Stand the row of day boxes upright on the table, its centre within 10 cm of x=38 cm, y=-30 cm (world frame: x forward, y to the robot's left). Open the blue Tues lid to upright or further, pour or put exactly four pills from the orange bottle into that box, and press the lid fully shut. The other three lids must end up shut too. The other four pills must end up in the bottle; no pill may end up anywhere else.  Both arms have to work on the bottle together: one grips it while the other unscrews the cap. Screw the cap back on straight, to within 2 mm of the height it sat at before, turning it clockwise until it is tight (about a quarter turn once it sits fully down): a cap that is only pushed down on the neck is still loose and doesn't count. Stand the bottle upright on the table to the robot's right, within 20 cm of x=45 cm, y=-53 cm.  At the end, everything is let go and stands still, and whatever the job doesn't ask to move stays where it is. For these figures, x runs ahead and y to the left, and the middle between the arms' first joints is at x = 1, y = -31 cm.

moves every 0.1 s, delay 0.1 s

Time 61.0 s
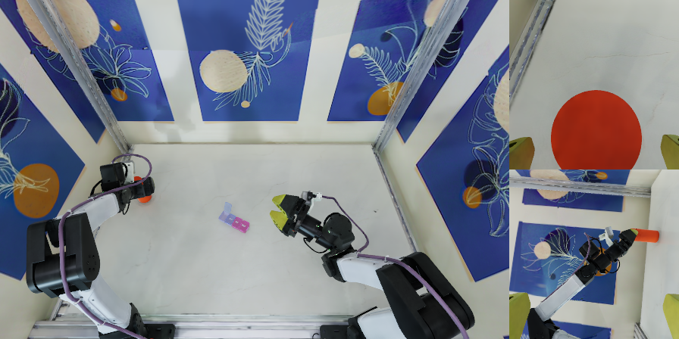C550 R511661350415491553497599512089 L389692391484570569598502521082

L497496512505499501500
L498495510505499501500
L498495509504499501500
L498495509504499501500
L498496509504499501500
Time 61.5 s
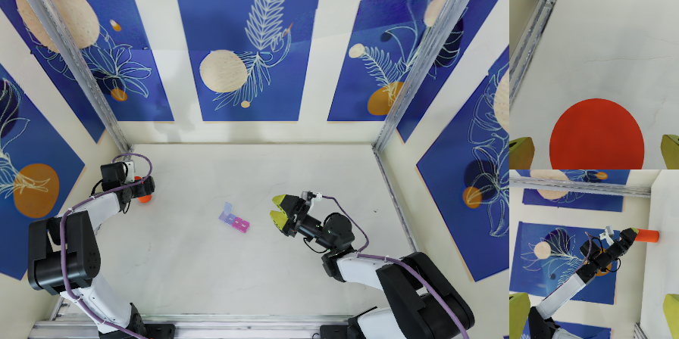C550 R511661350415491553497599512089 L389692392483570570598502521082

L498497508504499500500
L499497508504499500500
L499497508504499500500
L499497508504499500500
L499497508504500501500
L499497508504500501500
L499498507
L499498506
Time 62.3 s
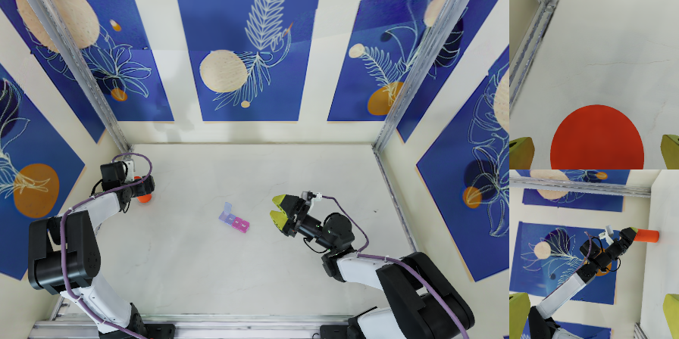C550 R511661350415491553497599512089 L389691393483568571598502521082

L499499505
L499499505
L500499505
L499499504
L500499504
L500499504
L500499504
L500499504
L500499504
L500500504
L500501502
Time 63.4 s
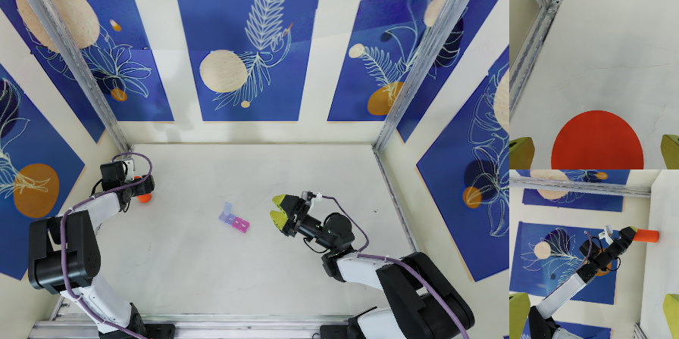C550 R511661350415491553497599512089 L388691394483567572598502521082

hold
hold
hold
L501500500500499499491
L501501500499499499491
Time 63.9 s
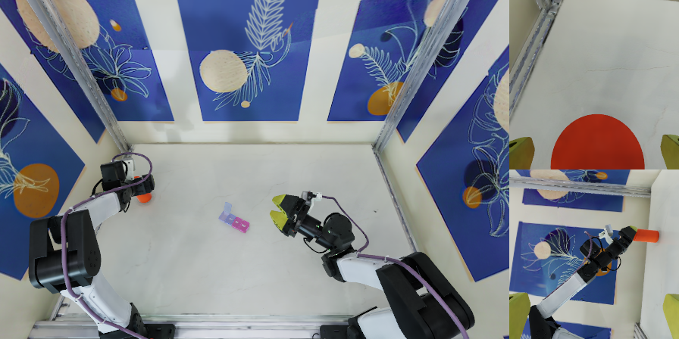C550 R511661350415491553497599512089 L388691394483567572598502521080

L501501500499500500482
L500501500499499500482
L500501500499499499482
L500500500499499500482
L500500500499499500482
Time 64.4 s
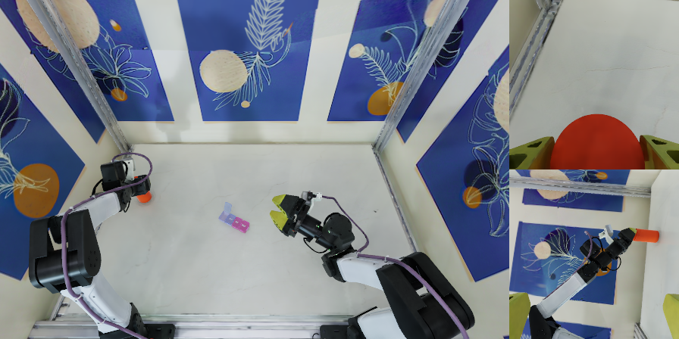C550 R511661350415491553497599512089 L388691395483567572598502521052

L500500500499499499482
L499501499499499499482
L499501500499499500491
L501501500499500500491
L501496500499500499491
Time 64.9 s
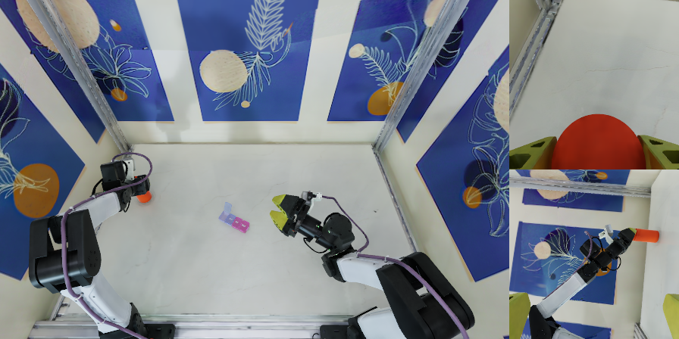C550 R511661350415491553497599512089 L388691395483567572598502521050

L500491500
L502480499
L504470498498500498490
L512465493496501493490
L521461489496502488490
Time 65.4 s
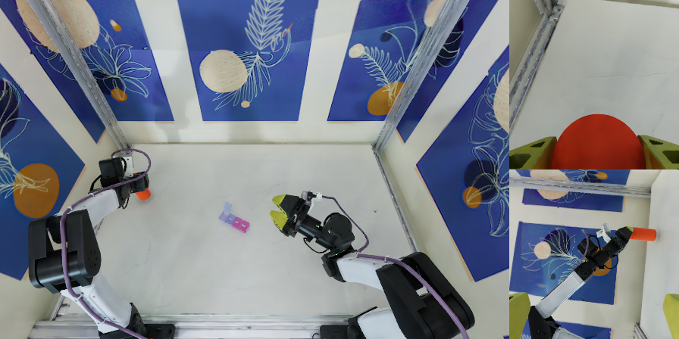C550 R511661350415491553497599512089 L388686396483568572598501521050

L531461484494504482490
L538464481493505478490
L544468479491505475490
L548473476489506473490
L551474474489507472490
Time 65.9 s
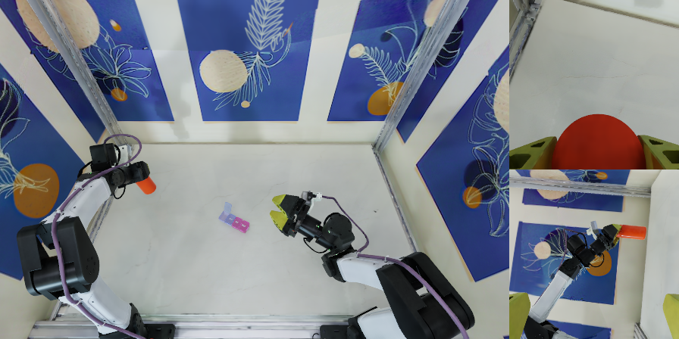C550 R511661350415491553497599512089 L397675395502573568597481518050

L552473473489507472490
L552473473489507472490
L552472473489507472490
L553472473489507472490
L553475472488507472490
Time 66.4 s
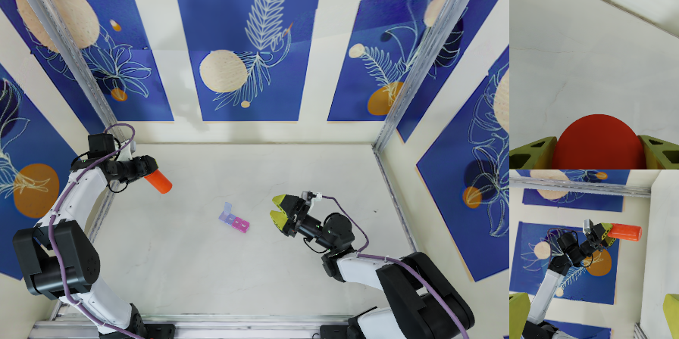C550 R511661350415491553497599512089 L412667391529575560588455514050

L553477472488507471490
L552479472488507471490
L551481473488507471490
L551480474488508471490
L551480474488508471490
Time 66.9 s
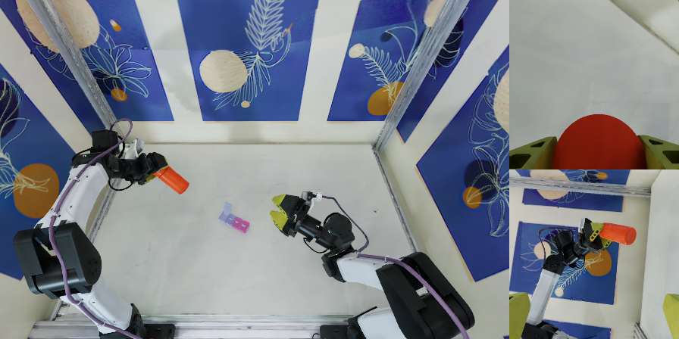C550 R511661350415491553497599512089 L425662386552569551574434514050

L551481475488508471490
R496500502 L550483475487508471490
R492499503 L549487474487508470490
R485498506 L549490474487508471490
R478498509 L548490475488508472490
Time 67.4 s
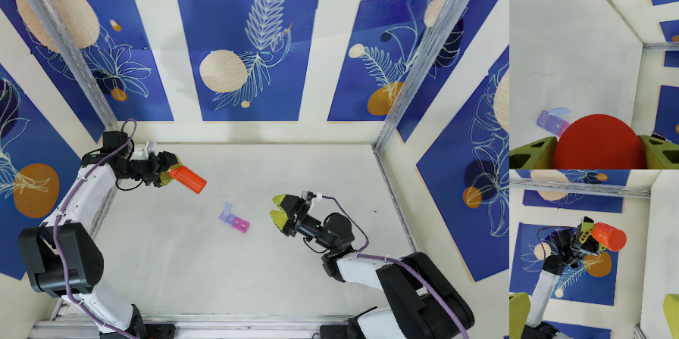C550 R511660350416490553496599512089 L440659382574555540552417518050

R481498510 L536485481493506478490
R484500512 L532481482496505483490
R487501511 L528480483498504487490
R485502510 L528480482499504489490
R485503510 L527480482499504490490
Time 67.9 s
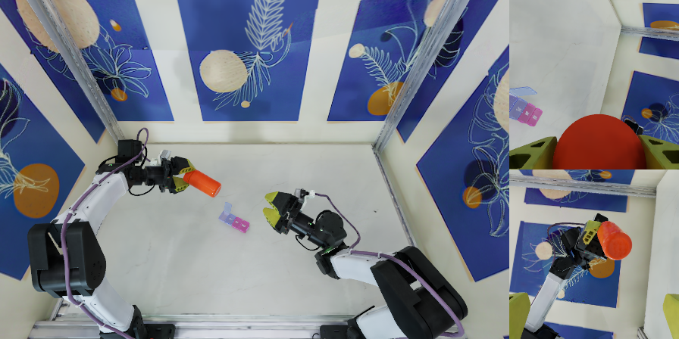C550 R505658352416489553495599514089 L452660378585542532535410525050

R487505509 L522482484499504491490
R489505508 L516484485499503493490
R490505508 L515485485500503494490
R490505508 L515486484500503495490
R489505508 L516486483500503495490
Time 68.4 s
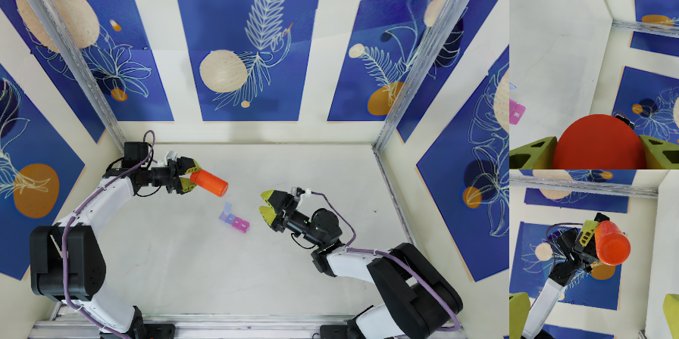C550 R503658353416488553495599514089 L457658377587538531530408526050

R488505507 L516486484500503496490
R489506507 L514487484500503496490
R491506506 L511488486500503497490
R492506506 L508489486500502497490
R493506505 L506490487500502498490
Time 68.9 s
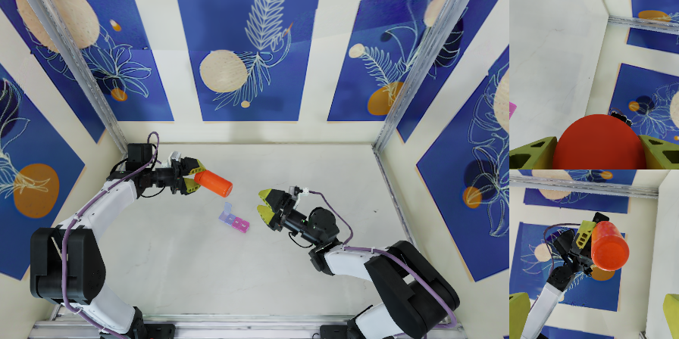C550 R501658354416489553495599514089 L460658376588536531528408526050

R493506505 L506490486500503498490
R493505505 L506490486500503498490
R493505505 L506490486500503498490
R493505505 L506490486500503498490
R493505505 L506490486500503498490
R493505505 L506490486500503498490
R494505504 L506491487499503498490
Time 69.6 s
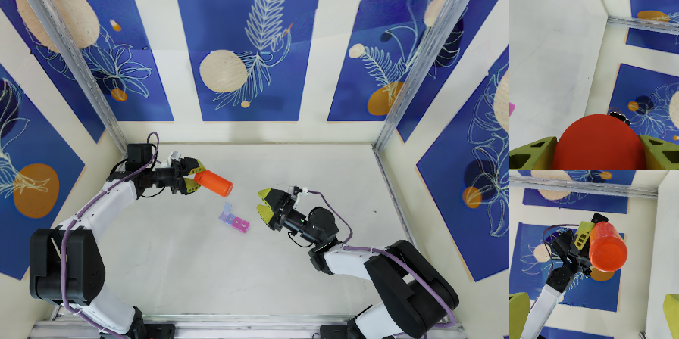C550 R501658354416489553496599514089 L460657376588535531528407525050

R496505502 L505495490
R498503501 L502500494497501499490
L501503496496500499490
L500504496496500500490
L500504496497500500490
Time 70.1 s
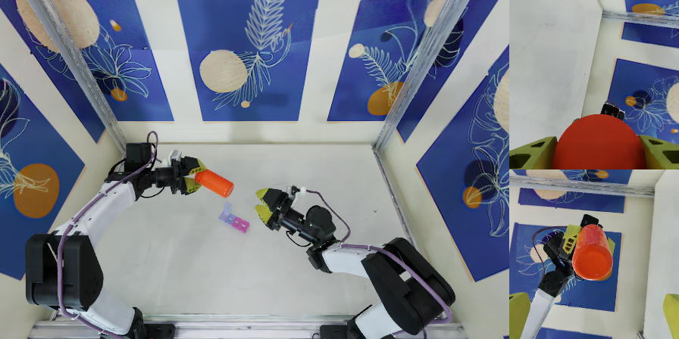C550 R500659355416491553497599512089 L461654374589533530527406522050

L501504496497500500490
L500504496497500500490
L500503497497500500490
L500502497
L500502497
L500502497
L500502497
L500502497
L500502497
L500502497
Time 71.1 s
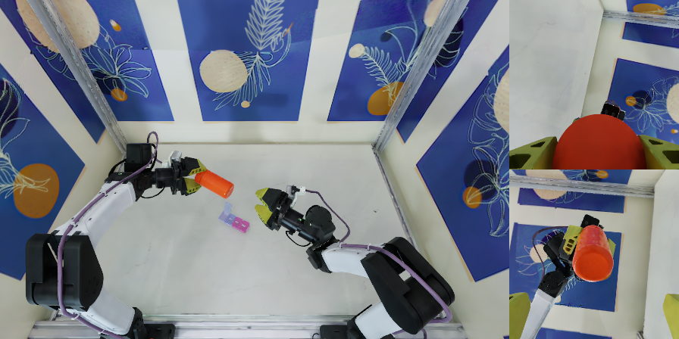C550 R500659355416491553497599512089 L462655373589534529527407524050

L500501498
hold
R496499501
R492499501501499500500
R482498503
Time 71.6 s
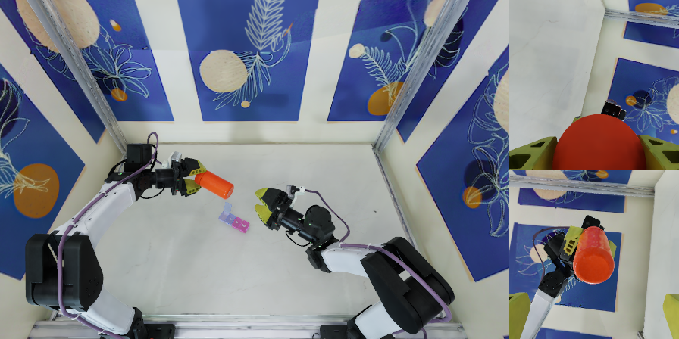C550 R498659355415490553497599513089 L461655373589534529527407525050

R474498504501498501500
R468496506
R467496507
R479497506
R483498508
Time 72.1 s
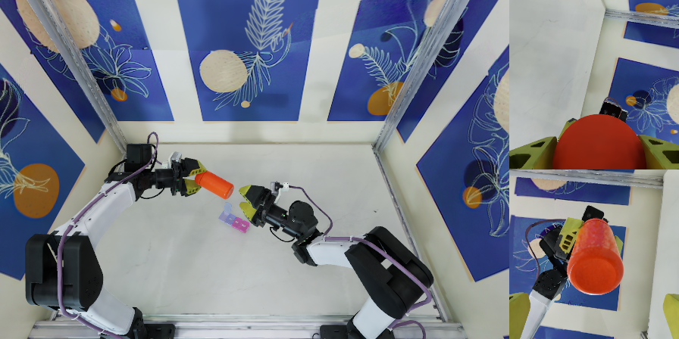C550 R485657357414489549495599514089 L461655373589534529527407525050

R486500510499502500500
R484500510
R486501508
R489502507
R492502507
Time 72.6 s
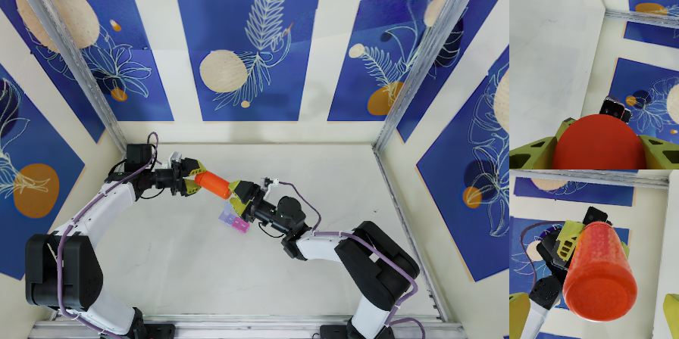C550 R479657360414488550495599514089 L461655373589534529527407525050

R493502506
R493501505
R492501505500500499495
R492502505500500499495
R495503503
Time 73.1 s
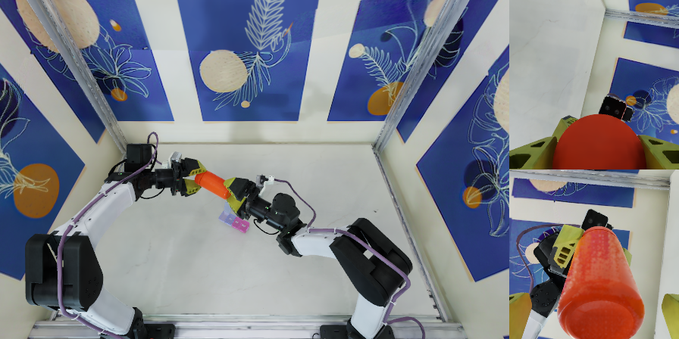C550 R477656362414489550495599514086 L461655373589534529527407525050

R498503502
R499503501
R500502501
hold
R500502500
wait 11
R500501500500500500492
R500501500500500500492
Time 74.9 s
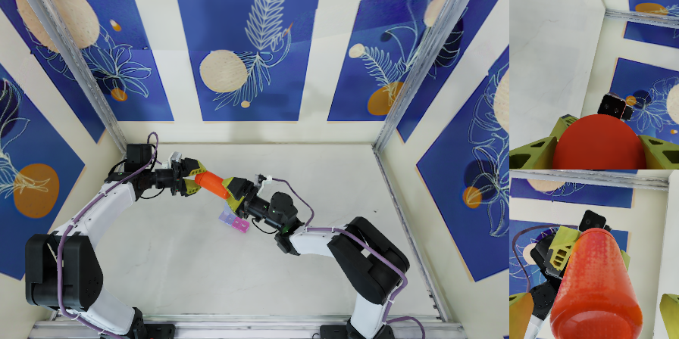C550 R476657363414489550496599514083 L461655373589534529527407525050

R500500500500500500484
R500500500500500500484
R500499500500500500484
R500499500500500500484
R500499500500500500484
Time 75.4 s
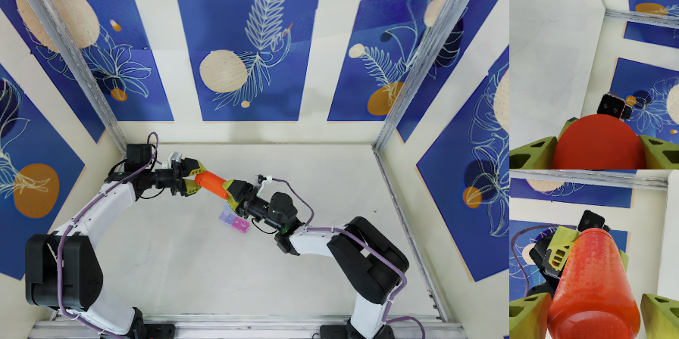C550 R476657363414489550496599514056 L461655373589534529527407525050

R500500500500500500484
R500500500500500500492
R500500500500500500492
R500500500500500500492
hold
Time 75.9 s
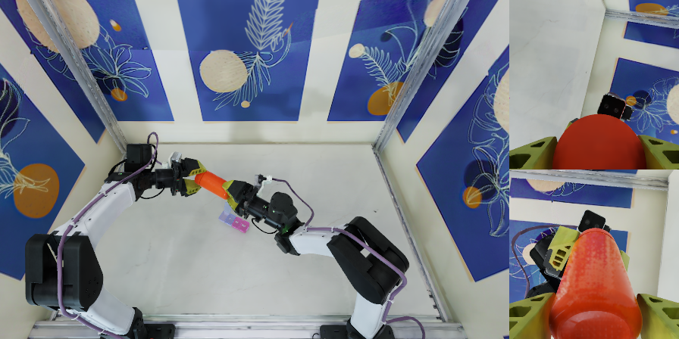C550 R476657363414489550496599514052 L461655373589534529527407525050

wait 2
R500500500519502490490
R500499500538505480490
R500500500555507471490
R500500500564508466490
R500500500569509463490
R500500500569509463490
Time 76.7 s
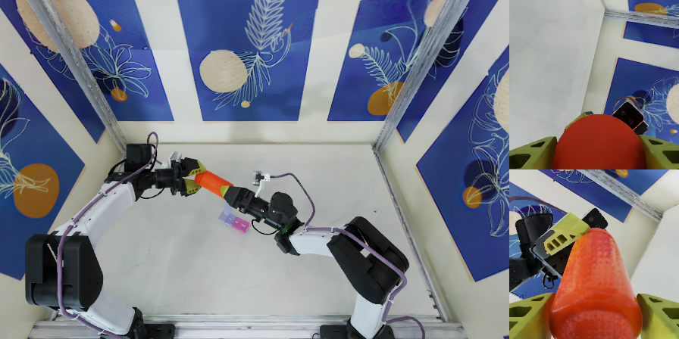C550 R476656363414489550526574562052 L461655373589534529527407525050

R500500500569509463490
R500500500569509463490
R500500500550506473490
R500500499531504483490
R500500499515502492490
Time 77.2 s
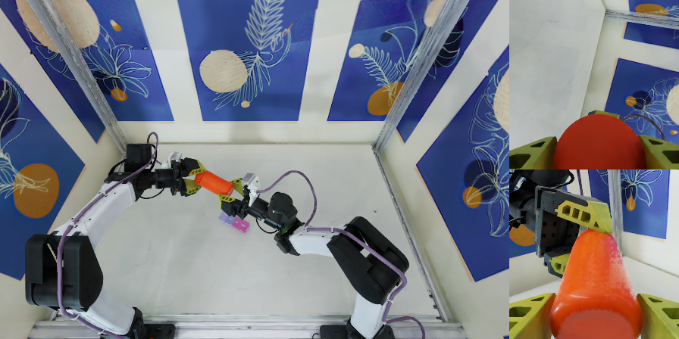C550 R475655362414489549548507587052 L461655373589534529527407525050

R501500499507501496490
R500500499504500498490
R504501498
R507501496
R514502492
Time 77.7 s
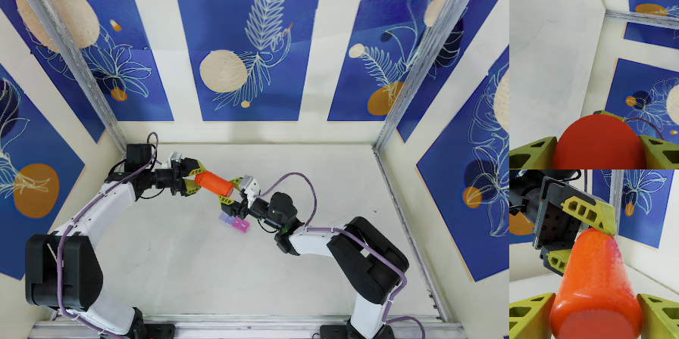C550 R475655362413489549550495587052 L461655373589534529527407525050

R521503488
R530505484
R535506481498499499490 L500498502
R533519485497498497490 L500499501503501501490
R528523488498497496490 L499500501503502503490
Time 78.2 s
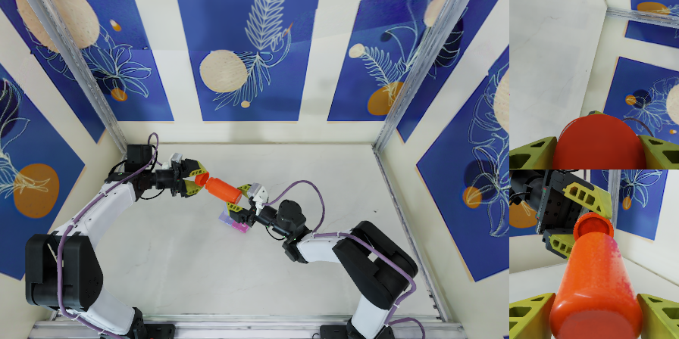C550 R484662358414494551551497586052 L462655372590534528527408527050

R520516490500496498490 L498501501504502504490
R516518491501495498490 L496503499504503507490
R514523492501495497490 L495504498505504510490
R515532493499495496490 L494506498506505512490
R513538494499496496490 L492511497506506516490
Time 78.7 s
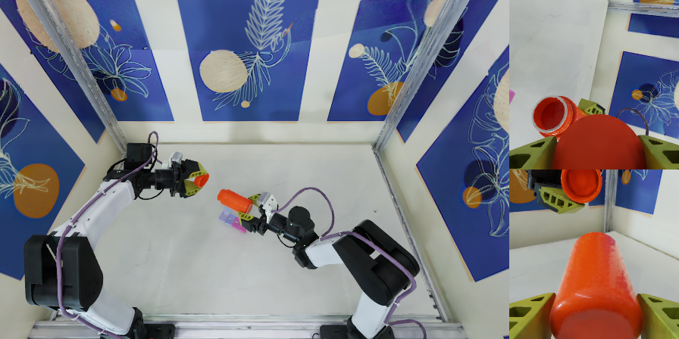C550 R490673357414502550550497586052 L462654370590537525532407520050

R511537495500496497490 L490518496505506519490
R508526495501496499490 L490521497503505518490
R501519496503496501490 L490528496502506520490
R495514499505496503490 L489533495502507522490
R492511500505496504490 L489534495504508524490
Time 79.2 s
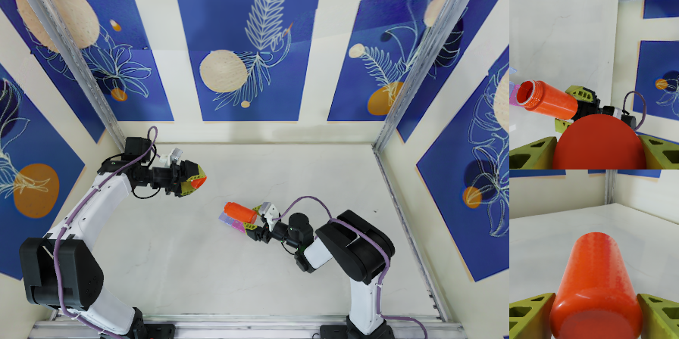C550 R492690357414511549549498587052 L460654367585548522548412506050

R491504503505497505490 L489534494505509525490
R493490502506497506490 L489535494505510526490
R495483500507497506490 L489536494505510527490
R497483498505497505490 L489537495506510527490
R497486497504497504490 L489538495506510527490
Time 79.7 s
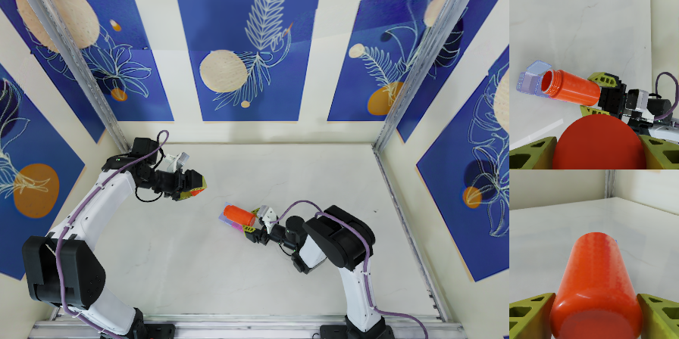C550 R491696359414511549549498587052 L459661363574565518567427489050

R497487497504497504490 L490539495506509527490
R497488497504497504490 L490541494505509528490
R497488497504497504490 L490543493505509528490
R497488497503497504490 L490542494507509528490
R497489497503497503490 L490542496508508527490
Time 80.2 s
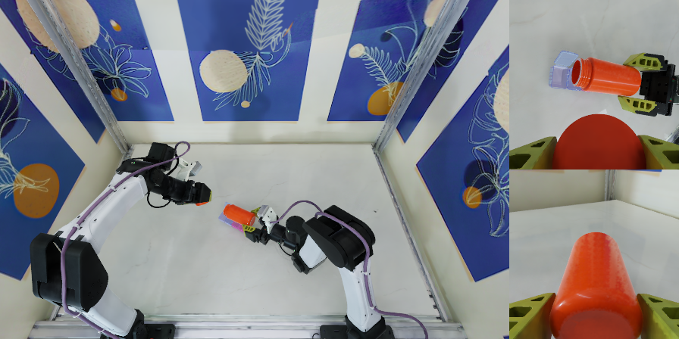C550 R491695359414510549549497587052 L461671359557581515581448471050

R497489497503497503490 L491539500511508527490
R497489497503497503490 L490525506511505520490
R497489497503497503490 L490519509510503516490
R497489497503497503490 L490516510509501513490
R497490497503497503490 L492518508508501512490
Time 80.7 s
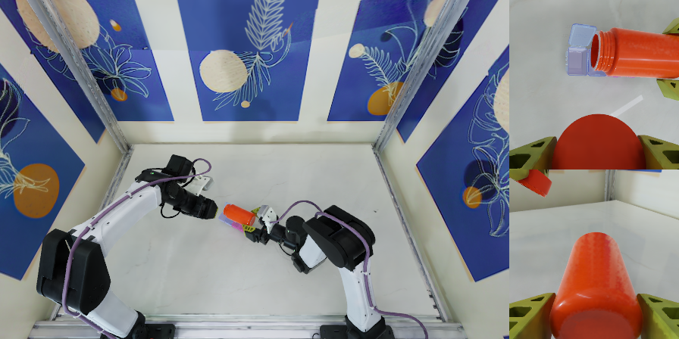C550 R491695359413510549549497587052 L462683356541590515585468459050

R498491497502498503490 L493518506507501511490
R499493498501499502490 L493515507507501510490
R499495498 L492510509506500508490
R499496498 L492508509506499507490
R500496498 L493509508505499507490
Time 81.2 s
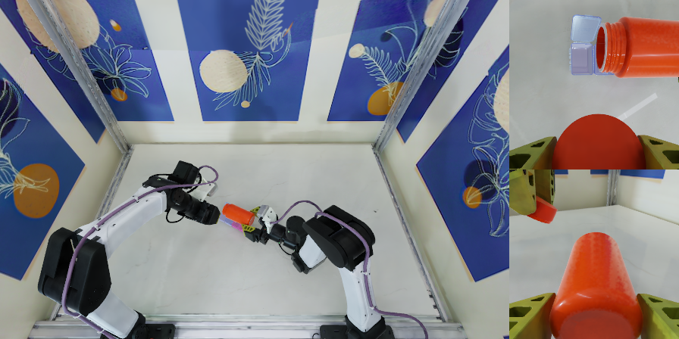C550 R490694358413508548548496588052 L462688355536592517586475455050

R500496499 L493512506504499507490
R500496499 L494513505504499506490
R500496499 L493511506504498506490
R500496499 L492508507504498506490
R500496499 L492505509504498506490
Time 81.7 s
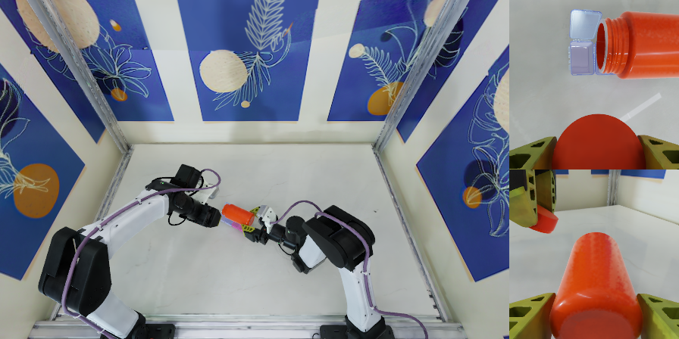C550 R490694358413508548548496588052 L463691354535592517585476454050

R500496499 L492504508504498505490
R500496499 L492504507503498505490
R501496499 L492504507503498505490
R501497499 L492504507503498505490
R501497499 L492505507503498505490
R501497499 L492505507503498505490
R501498499 L492505507503498505490
R501498499 L492505506503498505490
R501498499 L491505506502498505490
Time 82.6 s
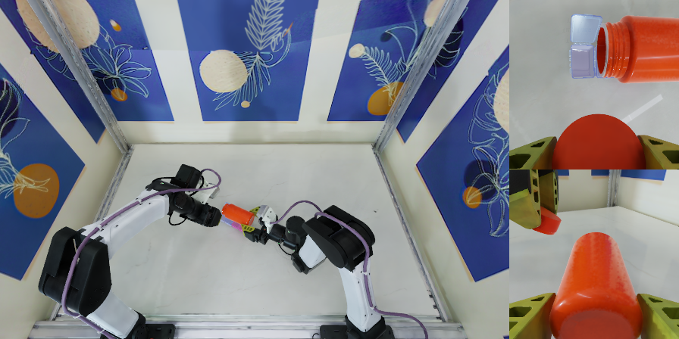C550 R490693358413507548548496588052 L463691355535592519585477453050

R501498499 L492504505502498505490
R501498499 L493504505502498504490
R501498499 L494503505502498504490
R501498499 L494503504501498504490
R501498500 L494503504501498504490
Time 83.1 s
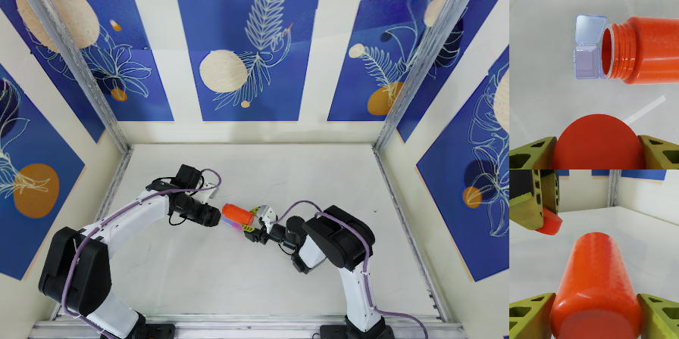C550 R490693358412507548548496588052 L462691355534592519586478454050

R501498500 L494503504501498504490
L494503504501498504490
L494503504501498504490
L494503504501498503490
L495503504501498503490
L496503503501499503490
L496503503501499503490
L496503503
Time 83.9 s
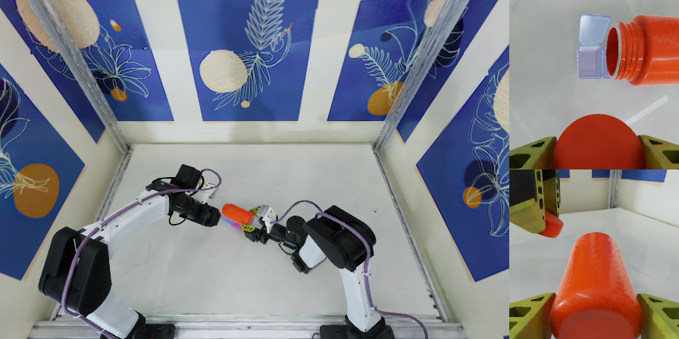C550 R490693358412506548547496588052 L462691356532593520586480454050

L496503503
R500501500499500498490 L497503503
R499500501498500496490 L497503503
R498501501496500492490 L497503503
R497504501493500487490 L497503503
R495508501492500484490 L497503503
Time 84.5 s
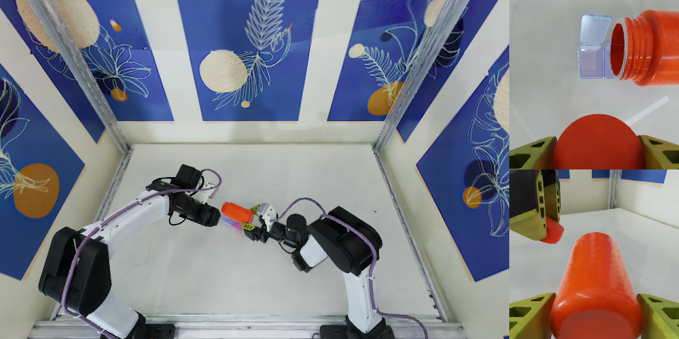C550 R490689358412510547547496588052 L461691356532593520587481454050

R494511501490500481490 L497502502
R494514502491500483490 L498502502
R496517503492501484490 L499502501
R499519503494502488490 L499502501
R499517504496502491490 L500502501
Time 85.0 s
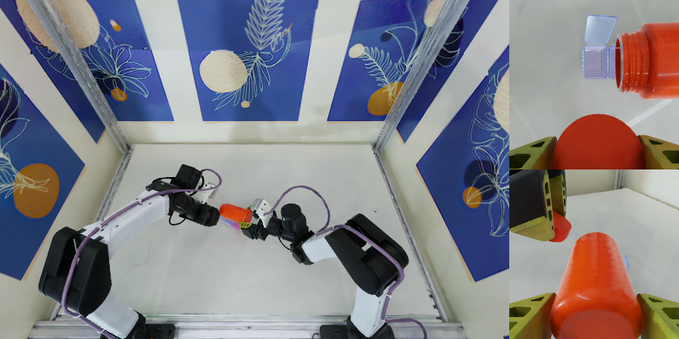C550 R488690357414526543544498590052 L461691356530593521587482454050

R499510504499502494490 L500502501
R498504506501502495490
R497502506501502496490
R497500506502502497490 L500502500
R497498507502501498490
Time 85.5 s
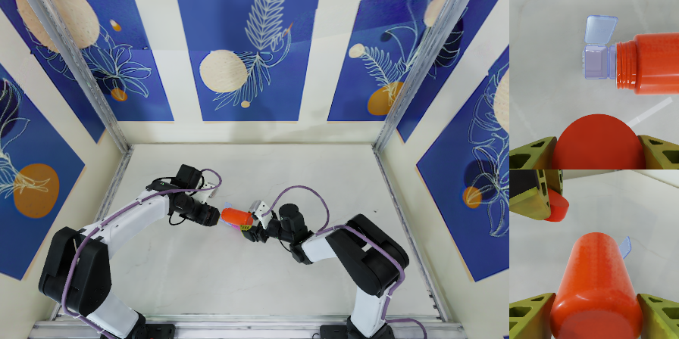C550 R489693357415531543545499589052 L461691356530593521587482454050

R497497507503501498490
R497497507503501498490
R497497507503501498490
R497497507502502498490 L500502500
R497497507502502498490
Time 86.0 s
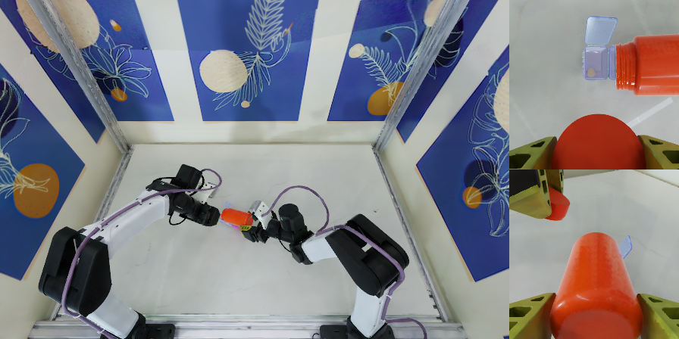C550 R489693357415531543545499589052 L461691356530593522587482454050

R497497506
R497499505
R497499504
R497498504
R498498504
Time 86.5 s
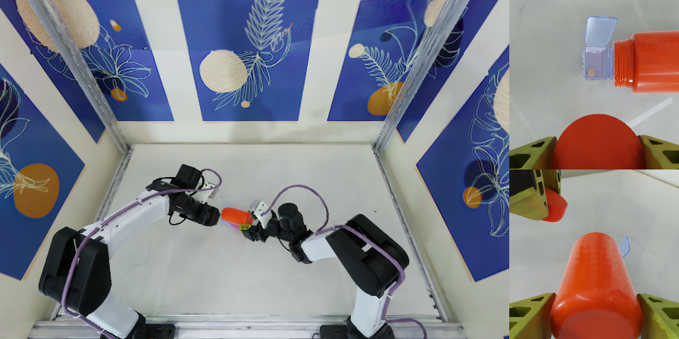C550 R489693357416531544546499589052 L461692356530593521587482454050

R498498505
R498498505
R498498505
R498498505
R498498505
R498498504
R499500501
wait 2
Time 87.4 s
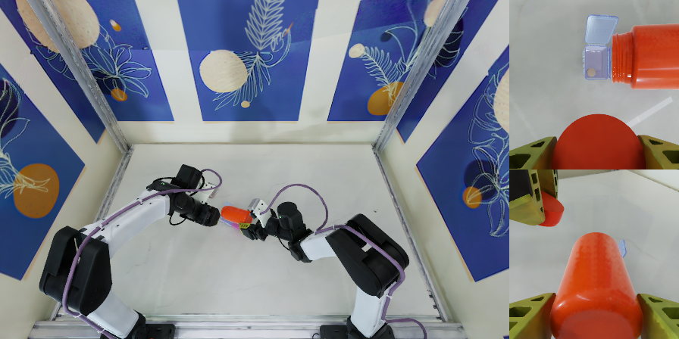C550 R488692358416531545546497589052 L461692356530593521587482454050

hold
R499501500521493489490
R499500500541485479490
R499500500537487481490
R500500501525491488490
R500500501513495494490
R500500501506498497490
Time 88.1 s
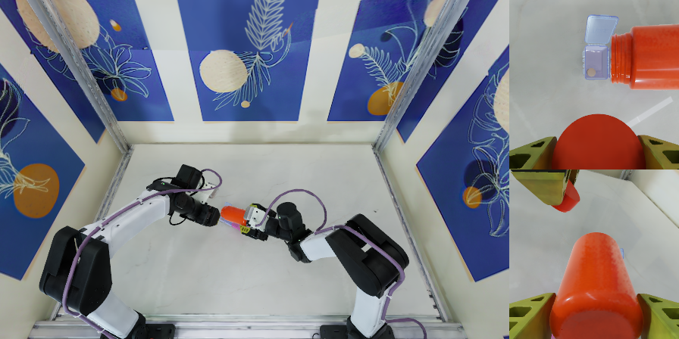C550 R488692358416532545531461587052 L461692356530593521587482454050

R500500500503499499490
R500500501
hold
hold
hold
